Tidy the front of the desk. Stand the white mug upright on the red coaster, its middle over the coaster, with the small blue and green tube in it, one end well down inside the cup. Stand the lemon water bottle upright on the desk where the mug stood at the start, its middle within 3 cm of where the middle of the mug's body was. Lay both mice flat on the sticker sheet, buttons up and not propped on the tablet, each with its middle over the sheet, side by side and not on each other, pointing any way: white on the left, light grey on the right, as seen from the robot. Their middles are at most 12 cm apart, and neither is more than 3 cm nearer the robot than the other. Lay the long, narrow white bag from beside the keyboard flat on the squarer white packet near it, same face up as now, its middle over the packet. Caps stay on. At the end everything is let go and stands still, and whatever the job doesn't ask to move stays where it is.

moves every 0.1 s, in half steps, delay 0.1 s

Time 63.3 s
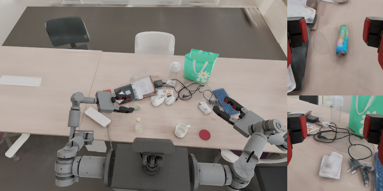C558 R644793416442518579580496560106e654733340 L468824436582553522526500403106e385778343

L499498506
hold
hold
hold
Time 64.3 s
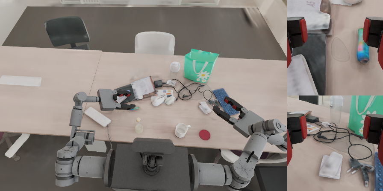C558 R644793416442518579580496560106e654733340 L470826444580553529526513404106e387778344

hold
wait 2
L500502500
L500504500
L500504500
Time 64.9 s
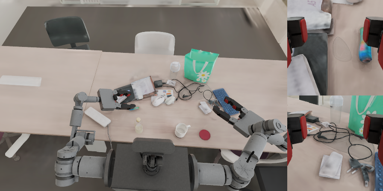C558 R644793416442518579580496560106e654733340 L470826444580553529526513404106e387779343

L500506500
L500506500
L500504500
L500506500
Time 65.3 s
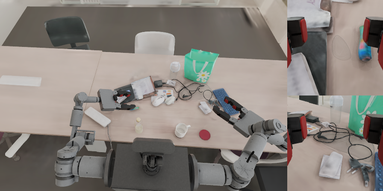C558 R644793416442518579580496560106e654733340 L470827443580553529526513404106e387779343

hold
L500504500
L500504500
L500504500
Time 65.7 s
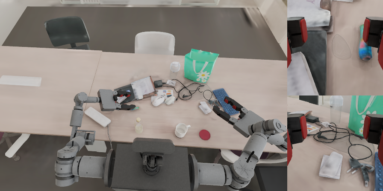C558 R644793416442518579580496560106e654733340 L470828443580553529526513404106e387779343

L502506499
L500504500
L500504500
L500504500
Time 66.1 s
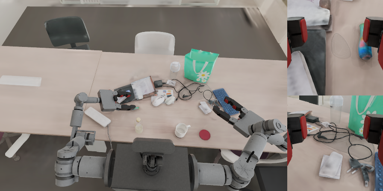C558 R644793416442518579580496560106e654733340 L470829443580553529526513404106e387779343

L500506500
L500506500
L500504500
L500504500
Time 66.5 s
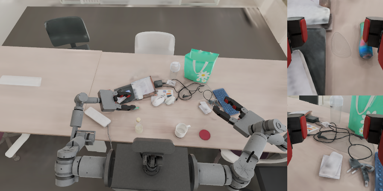C558 R644793416442518579580496560106e654733340 L470830443580553529526513404106e387779343

L500506500
L499506498
L500500500
hold
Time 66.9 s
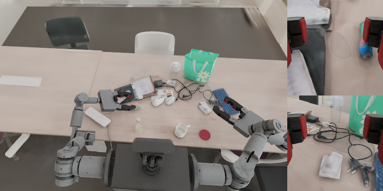C558 R644793416442518579580496560106e654733340 L470830444580553529526512404106e387779343

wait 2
L497502495
L495502489
L496502488
L496504488
L495502489
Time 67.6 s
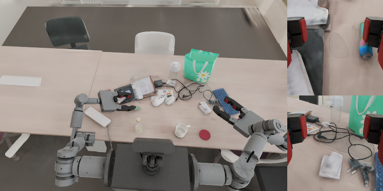C558 R644793416442518579580496560106e654733340 L470830442580553529526513404106e387781341

L496502491
L497502492
L499498496
L501494497
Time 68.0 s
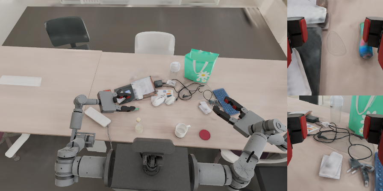C558 R644793416442518579580496560106e654733340 L469830440580553529526513404106e387781340

L501486497
L499478498
L500486500
hold
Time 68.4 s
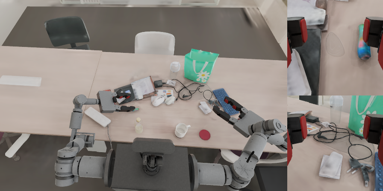C558 R644793416442518579580496560106e654733340 L469827440580553529526513404106e386781340

hold
hold
L498500490496498498500e499506491
L492498467492494496500e494520470
L482498439487492495500e489534449
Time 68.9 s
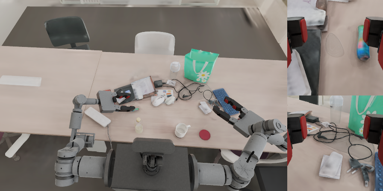C558 R644793416442518579580496560106e654733340 L468827437580553529528511405106e386783337

L477502421485490496500e485536437
L478502426486492497500e487532439
L485504447489494498500e491520460
L494500477e497508482
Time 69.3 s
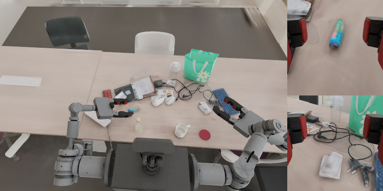C558 R644793416442518579580496560106e654733340 L465827423580554528533500406106e384789327

L499500496
hold
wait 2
L512498538508500502500e508492519
L532498609522500507500e526476555
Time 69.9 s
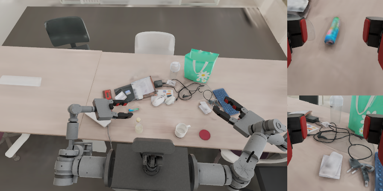C558 R644793416442518579580496560106e654733340 L464827425579553530534501406106e384789328

L535494624524500510500e530470564
L518492565513500505500e517482535
L503498515
hold
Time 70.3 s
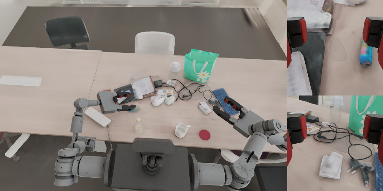C558 R644793416442518579580496560106e654733340 L470826441577553536534513407106e388786335

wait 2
L500502500
L500504500
L500504500
L500504500
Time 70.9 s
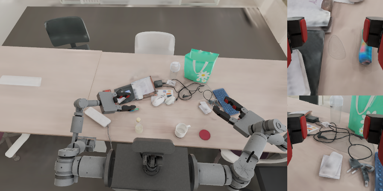C558 R644793416442518579580496560106e654733340 L469826441577553535533513407106e388786335

L500506500
L500506500
L500506500
hold
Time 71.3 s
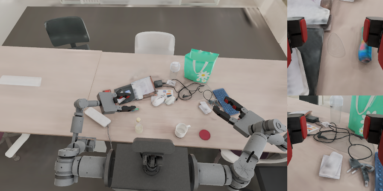C558 R644793416442518579580496560106e654733340 L469828441577553535533513407106e388786335

hold
L500504500
L500506500
L500506500
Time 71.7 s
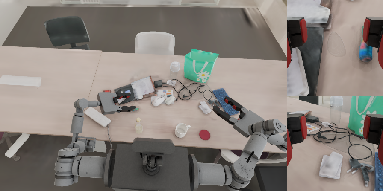C558 R644793416442518579580496560106e654733340 L469829440577553535533513407106e388786334

hold
L500504500
L500504500
L500506500
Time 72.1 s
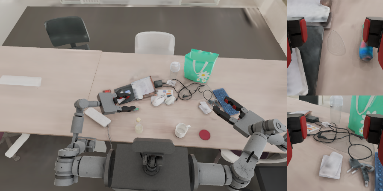C558 R644793416442518579580496560106e654733340 L469829441577553535533513407106e388786334

L500506500
L500504500
L500504500
L500506500
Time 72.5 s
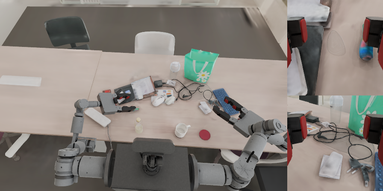C558 R644793416442518579580496560106e654733340 L469830441577553535534513407106e388786334

L500500500
L500500500
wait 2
L497502492
L494502485
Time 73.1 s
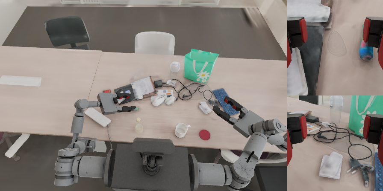C558 R644793416442518579580496560106e654733340 L469830441577552536534514407106e388787334

L493502483
L495502486
L495502486
L496502488
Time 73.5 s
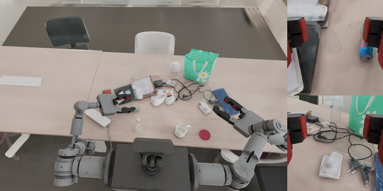C558 R644793416442518579580496560106e654733340 L468830438577552536534514407106e387788331

L496502488
L496502491
L496502491
L496500491
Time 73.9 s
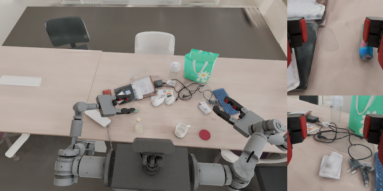C558 R644793416442518579580496560106e654733340 L468830436577552536534514407106e387789329

L497502492
L499498496
L502492499
L500486500
